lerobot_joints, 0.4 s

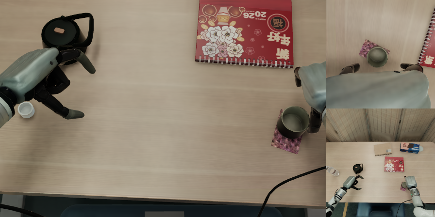R joints 32 -89 10 -107 -33 73 -70, 361 -262 88, 3 13 -99, 99 13 4, 85, tips -17 72 139, -23 144 146, -29 68 88, -42 76 75, -56 79 64. L joints -31 -83 -3 -91 78 58 -12, 355 144 139, -4 -77 -64, 98 -16 12, 73, tips -12 77 136, 1 140 148, 13 72 90, 29 79 81, 45 83 69. Camera -1 4 847, 42 0 -91, 2 -100 1
{"right_j1.pos": 32.1, "right_j2.pos": -88.6, "right_j3.pos": 10.3, "right_j4.pos": -106.9, "right_j5.pos": -32.7, "right_j6.pos": 73.3, "right_j7.pos": -70.0, "right_grip.pos": 81, "right_thumb_x.pos": -16.5, "right_thumb_y.pos": 71.9, "right_thumb_z.pos": 139.4, "right_index_x.pos": -23.4, "right_index_y.pos": 144.1, "right_index_z.pos": 145.9, "right_middle_x.pos": -29.1, "right_middle_y.pos": 68.2, "right_middle_z.pos": 88.3, "right_ring_x.pos": -41.7, "right_ring_y.pos": 76.1, "right_ring_z.pos": 74.5, "right_little_x.pos": -56.0, "right_little_y.pos": 78.9, "right_little_z.pos": 64.2, "left_j1.pos": -31.0, "left_j2.pos": -83.0, "left_j3.pos": -2.6, "left_j4.pos": -90.6, "left_j5.pos": 78.2, "left_j6.pos": 57.7, "left_j7.pos": -12.2, "left_grip.pos": 70, "left_thumb_x.pos": -12.3, "left_thumb_y.pos": 77.2, "left_thumb_z.pos": 135.8, "left_index_x.pos": 0.9, "left_index_y.pos": 140.2, "left_index_z.pos": 147.9, "left_middle_x.pos": 13.1, "left_middle_y.pos": 71.5, "left_middle_z.pos": 90.1, "left_ring_x.pos": 28.8, "left_ring_y.pos": 79.3, "left_ring_z.pos": 81.0, "left_little_x.pos": 44.6, "left_little_y.pos": 83.3, "left_little_z.pos": 68.6}

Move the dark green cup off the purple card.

{"right_j1.pos": 35.7, "right_j2.pos": -91.3, "right_j3.pos": 11.7, "right_j4.pos": -105.2, "right_j5.pos": -25.9, "right_j6.pos": 74.5, "right_j7.pos": -73.6, "right_grip.pos": 79, "right_thumb_x.pos": -16.5, "right_thumb_y.pos": 71.9, "right_thumb_z.pos": 139.4, "right_index_x.pos": -23.4, "right_index_y.pos": 144.1, "right_index_z.pos": 145.9, "right_middle_x.pos": -29.1, "right_middle_y.pos": 68.2, "right_middle_z.pos": 88.3, "right_ring_x.pos": -41.7, "right_ring_y.pos": 76.1, "right_ring_z.pos": 74.5, "right_little_x.pos": -56.0, "right_little_y.pos": 78.9, "right_little_z.pos": 64.1, "left_j1.pos": -43.8, "left_j2.pos": -92.4, "left_j3.pos": -2.2, "left_j4.pos": -74.0, "left_j5.pos": 84.8, "left_j6.pos": 47.8, "left_j7.pos": -33.2, "left_grip.pos": 64, "left_thumb_x.pos": -12.3, "left_thumb_y.pos": 78.4, "left_thumb_z.pos": 135.0, "left_index_x.pos": 1.1, "left_index_y.pos": 138.8, "left_index_z.pos": 147.9, "left_middle_x.pos": 13.1, "left_middle_y.pos": 71.5, "left_middle_z.pos": 90.1, "left_ring_x.pos": 28.8, "left_ring_y.pos": 79.3, "left_ring_z.pos": 81.0, "left_little_x.pos": 44.6, "left_little_y.pos": 83.3, "left_little_z.pos": 68.6}
